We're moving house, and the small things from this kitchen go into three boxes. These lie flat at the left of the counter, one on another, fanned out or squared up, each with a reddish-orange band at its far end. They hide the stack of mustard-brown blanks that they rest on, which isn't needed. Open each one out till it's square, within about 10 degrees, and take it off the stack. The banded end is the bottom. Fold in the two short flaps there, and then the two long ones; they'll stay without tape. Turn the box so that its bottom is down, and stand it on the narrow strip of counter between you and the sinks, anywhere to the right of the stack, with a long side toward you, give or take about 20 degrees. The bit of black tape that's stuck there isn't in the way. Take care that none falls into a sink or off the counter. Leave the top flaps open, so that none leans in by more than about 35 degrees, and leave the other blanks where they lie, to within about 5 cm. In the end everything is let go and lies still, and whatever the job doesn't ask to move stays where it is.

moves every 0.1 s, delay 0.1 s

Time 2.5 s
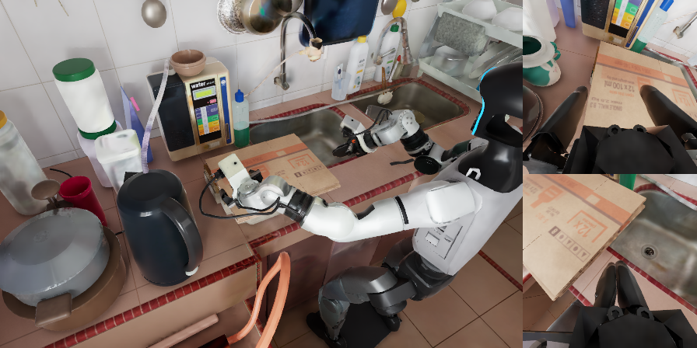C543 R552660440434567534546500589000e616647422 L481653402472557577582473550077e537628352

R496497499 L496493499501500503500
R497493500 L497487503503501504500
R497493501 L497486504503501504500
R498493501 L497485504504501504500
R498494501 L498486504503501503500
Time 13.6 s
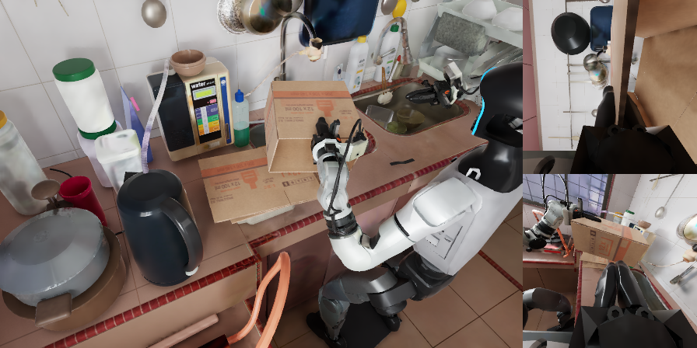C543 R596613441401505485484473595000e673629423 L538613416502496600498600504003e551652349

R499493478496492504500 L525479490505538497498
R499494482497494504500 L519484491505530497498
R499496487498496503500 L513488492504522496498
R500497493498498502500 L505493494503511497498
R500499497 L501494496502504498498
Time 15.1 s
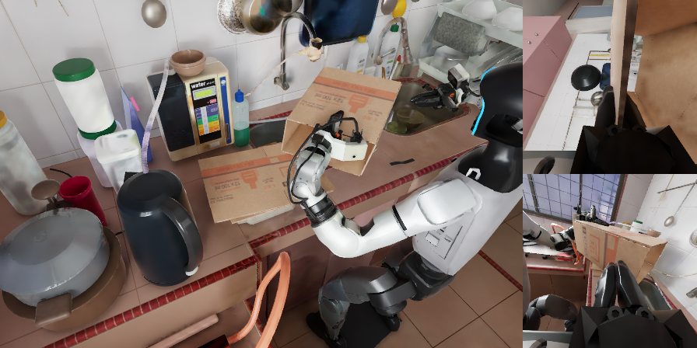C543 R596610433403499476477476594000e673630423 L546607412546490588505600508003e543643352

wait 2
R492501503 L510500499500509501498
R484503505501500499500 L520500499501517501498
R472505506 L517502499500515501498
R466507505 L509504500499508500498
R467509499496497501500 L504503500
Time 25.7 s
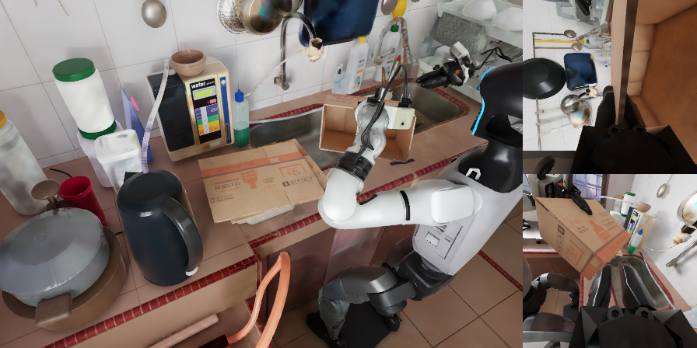C543 R609609456403521486482480596015e672619427 L569613430518543588493590457003e538617359

R515497508502505500518 L497555535471469500498
R513498506502505500526 L496555533472469498498
R512498505502504500517 L494550531473469498498
R508498503502503500514 L496541519473470497498
R505499502501502500506e504494496 L499532508473471495498
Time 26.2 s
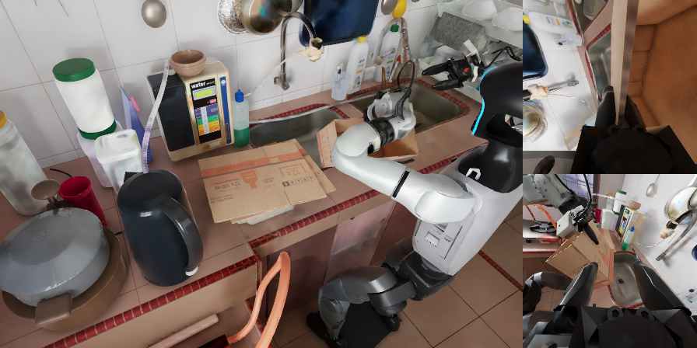C543 R615609459402521494489477597050e674619425 L574635444490577563514563424003e549609385

R503500500e504493496 L500524499475475493498
R501498499 L500520496478479492498
R499496498 L495515501485486493498
R499497498 L494513506489492495498
R499498498 L493508508494496496498e506497503
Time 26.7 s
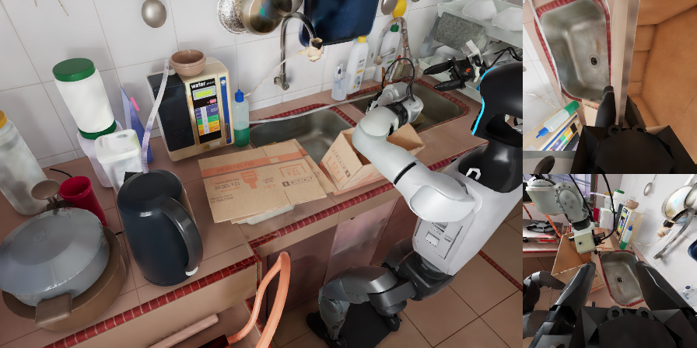C543 R616609460402521495491477597053e675618424 L575645444485593533538536415003e560607394

R499498498 L495506507496498497498e505495501
R499500499 L495504504
L497503502
L498502501
L498502500
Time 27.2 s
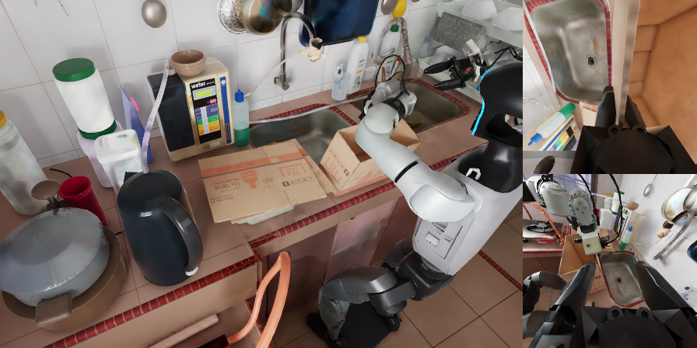C543 R615609459402521495490477597053e675618424 L574646446486594530539533414003e561606395

L498501500
L498501500
L498502500
L498502500
L498501500
L497502501500498500514
L496502503500498501508
L494502507501498501522
L491501511502498501516
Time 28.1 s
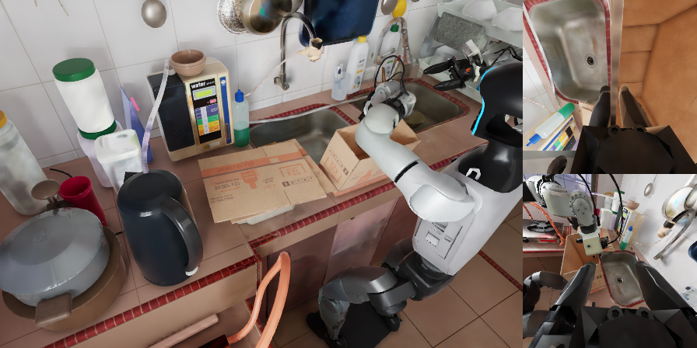C543 R615609459402521495490477597053e675617424 L573647446486595529540533414016e562606395

L490500513503498502529
L489499515504498503521
L489500514504498503530
L488500514504498502520
Re502494498 L488493513508498504523
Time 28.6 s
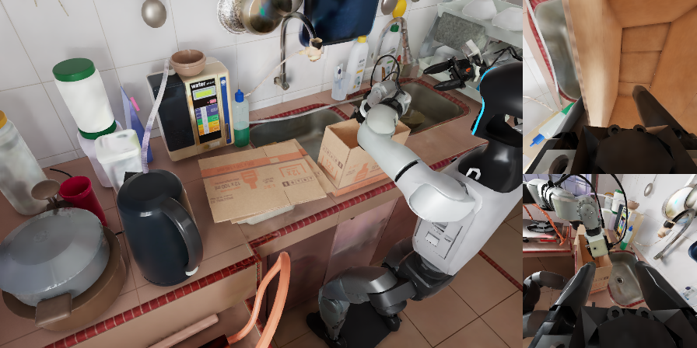C543 R615609459402521495490477597053e675617424 L571648451484593532540536416062e563608396

Re502494498 L489486513512498506514
L490472514520499510509
R501498501 L490462515526499513500
L488461519527499514500
L488465523525499513500
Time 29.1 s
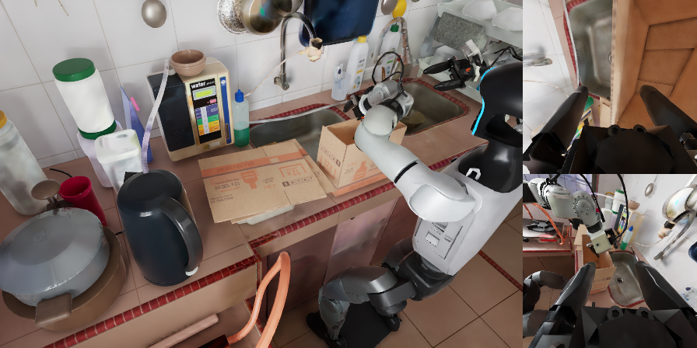C543 R615609459402521495490477597053e675616423 L567639457473579555533561428076e561607395

L489460520524499512500
L492454514524499511500
L486453499522498504500
L478454488520496497500
R499500499 L462470473514494483500
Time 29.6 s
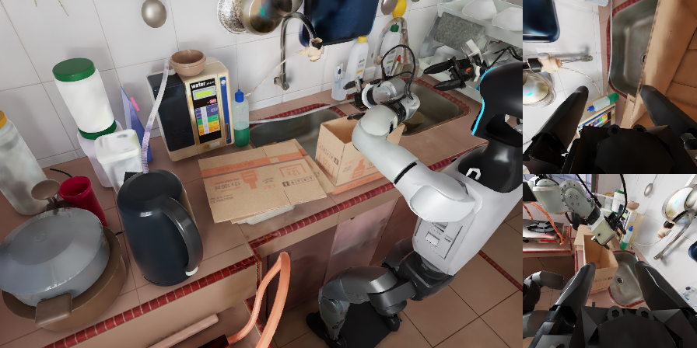C543 R615609459402521495490477597053e675616423 L563625460464558573527581449076e557607392

L454487464509494471500
R489501497500500498500 L449498460506493466500
R479502495499501497500e499489500 L455500463507493467500
R460506489498502494500 L460503468508490472500
R447508485496502493500 L460507470509487476500
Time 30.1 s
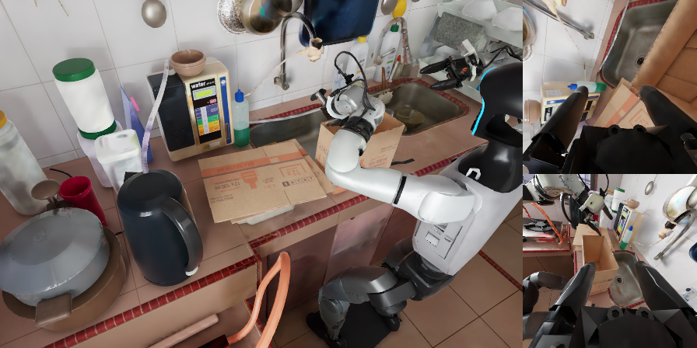C543 R609609458403525497491477597053e673613425 L538626442479564574569564464076e541615374

R436510482495503491500 L461510473509484479500
R433518483492505488500 L460512474509482481500
R439534484490505481500 L460514475509480483500
R446544485492505474500 L457516475508479483500
R463541486498505469500 L457517476507478484500
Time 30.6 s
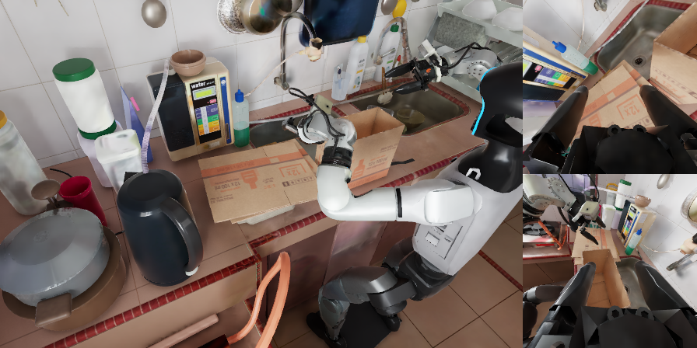C543 R582608449406533496489481597053e661608433 L523635432480564574589543486076e538626363

R472537484501503467500 L457518478506479485500
R486536485504501463500 L459520480506479486500
R493536483506499460500 L460523481505480487500
R499536483507499458500 L460524481505480487500
R500535483507499458500 L460525481504479487500
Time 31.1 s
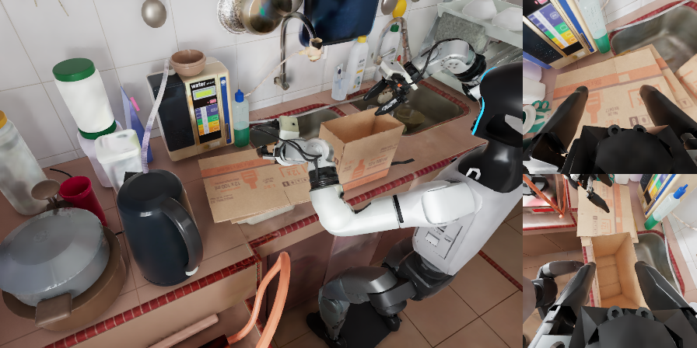C543 R571622437437578496475485596053e636598437 L505647422472565570596520520076e539633359

R501533484508499459500 L460525481504479487500
R501530486509499460500 L460527480503480487500
R501523492508501469500 L467522482502484490500
R500516497507501477500 L476515487502488493500
R501507503505502489500e485491482 L487506493501494498500
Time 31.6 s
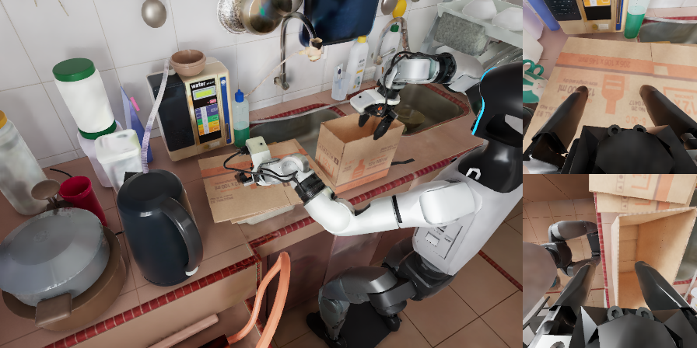C543 R571633427484599500464494593053e617588427 L491658415467568565589501545076e540635361

R500502505505501495500e493493489 L493501497
R500499505503501499500 L496497499
R499499505503501500500 L497498499
R498498504503501500500 L498497499
R498498503503501500500 L498497499
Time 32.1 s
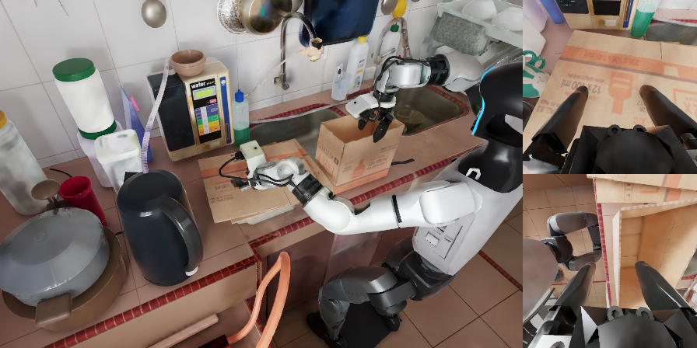C543 R571634428489599501464495593053e614586424 L490659415466568565588500547076e540635361

R499498504 L499497500
R499499502 L499497500
L499498500
hold
hold
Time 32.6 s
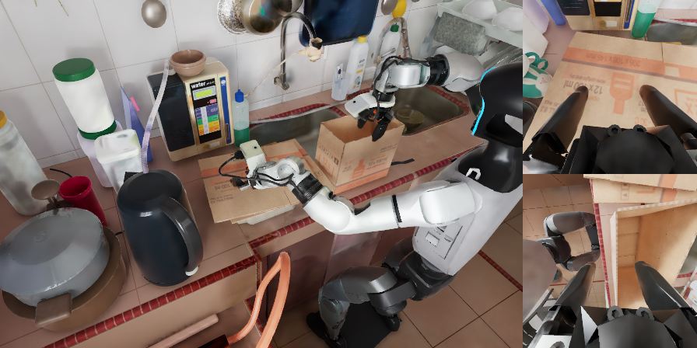C543 R571634429488599504464493593053e613587423 L489659415465568564588501547076e540635361

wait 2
R501510501499499497500
R502520501499499494500
R503535501498499491483
R503543502497499491483
R502545502496499494471
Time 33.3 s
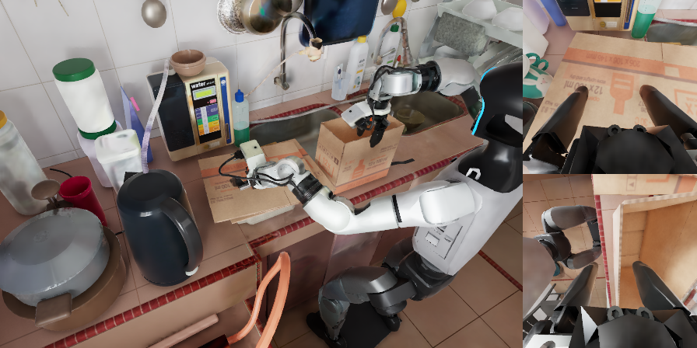C543 R572644428498600501463498593037e610591424 L489658415465568564588501547076e540635361

R501542501497499497480
R499525500498499499479
R498510497498499501489
R498501497
R499501497
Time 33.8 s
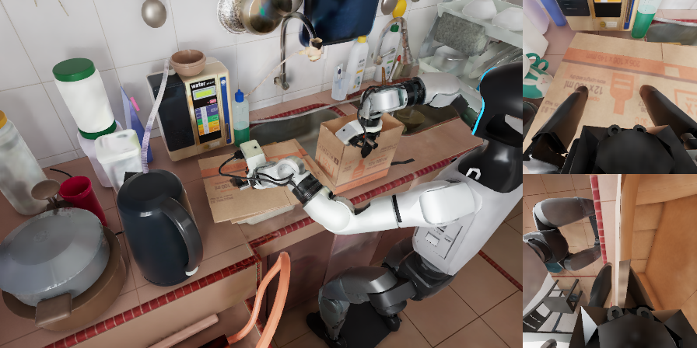C543 R572654430501600499463501593007e608599427 L489658415465568564588501547076e540635361

R500501497
R501501497
R501501498499500500494
R500501498499500500494
hold
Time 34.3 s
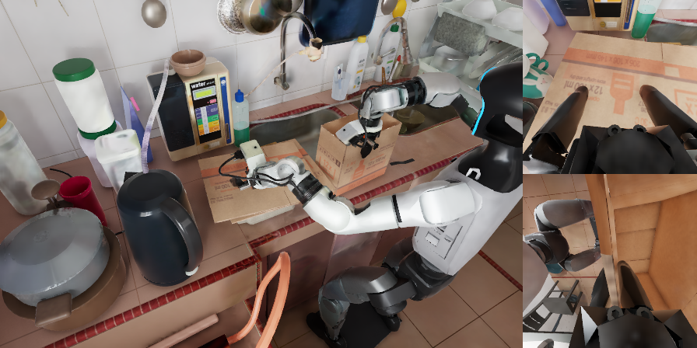C543 R572654429500600499463501593005e608599427 L489658415465568564588501547076e540635361

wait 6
R500497500501500500496
R499494501502500501496
R499486502506500502496
R498478504508499503496
R519481515507499503496
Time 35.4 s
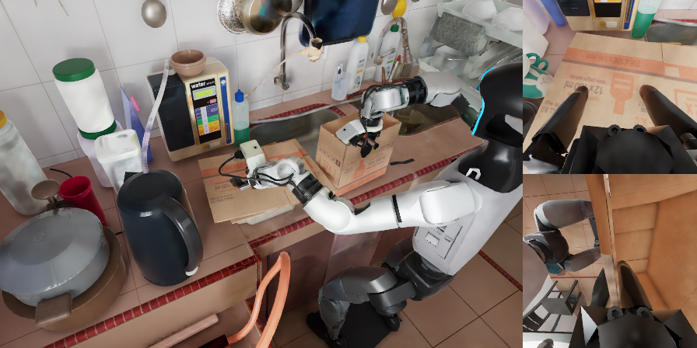C543 R571651429499600502461498592005e612597429 L489658415465568564588501547076e540635361

R540489526505498503496
R555495531504497502496
R556499526503494500496e558487515
R555500525503493500496e558488507
R556501526502494499496
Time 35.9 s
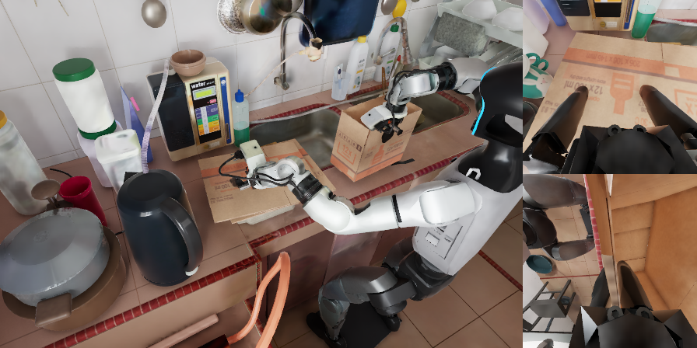C543 R593648442494600507461492592005e632593434 L489658415465568564588501547076e540635361

R556502527502493499496
R555500530503493499496
R556500530503493499496
R556500530503493499496
R557501529504495499496
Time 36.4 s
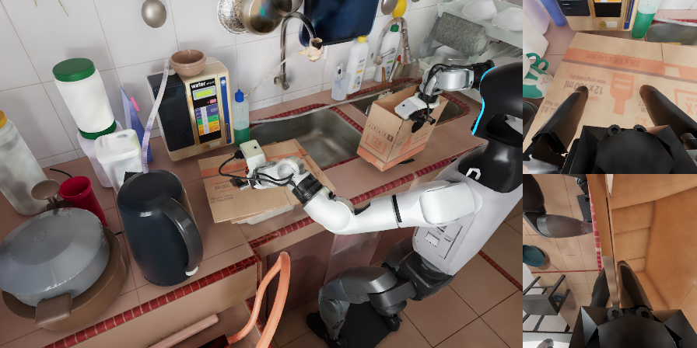C543 R618648454493600506456491589005e657594431 L489658415465568564588501547076e540635361

R558500529504496499496
R559500526505499500496
R559500524505500500496
R561501521505503500496
R561502520505504500496
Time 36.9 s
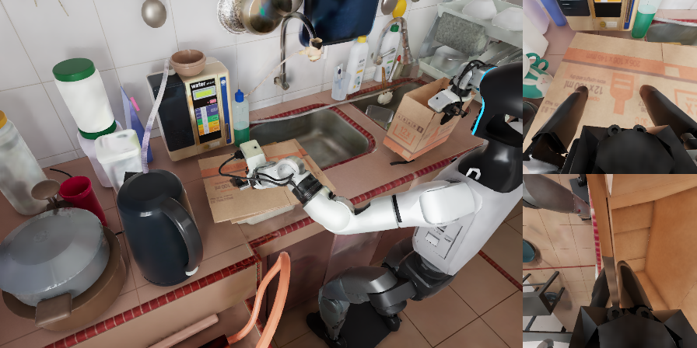C543 R641649463490599511458486589005e672600422 L489658415465568564588501547076e540635361

R562501519505505500496
R562501518504505500496
R563501518504505501496
R563502518505506502496
R540508513502504501496
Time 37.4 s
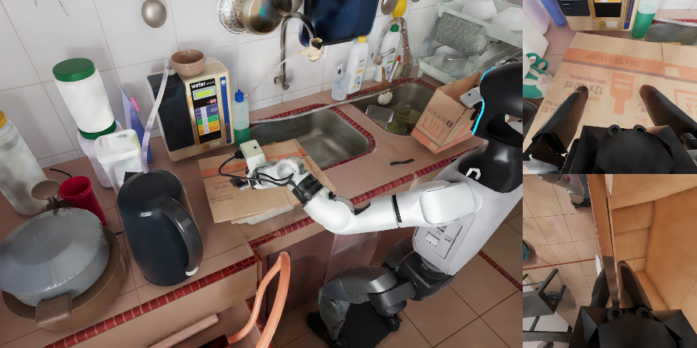C543 R672650471491598519467480592005e675603419 L489658415465568564588501547076e540635361

R516512509500501500496
R500513505
R498511503498500500496
R499506502
R499503501
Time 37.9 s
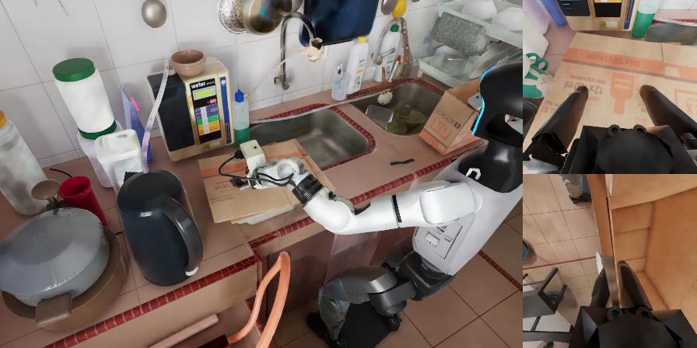C543 R676654473492598517466481592005e672602423 L489658415465568564588501547076e540635361

R500501501
hold
hold
hold
hold
